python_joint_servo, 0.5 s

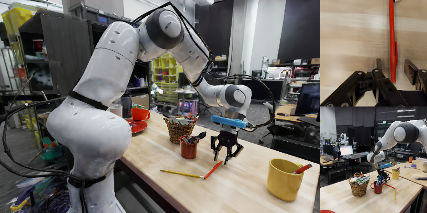R joints 15 30 -28 -106 6 103 -20, 482 -119 21, -52 -4 -85, -7 100 -1, 37. Camera -101 -386 409, 65 72 -24, 75 -67 0
arm.servo_j([0.257, 0.528, -0.487, -1.845, 0.104, 1.792, -0.349])
arm.gripper.move(0.037)

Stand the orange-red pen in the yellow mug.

arm.servo_j([0.264, 0.509, -0.488, -1.883, 0.107, 1.834, -0.345])
arm.gripper.move(0.036)
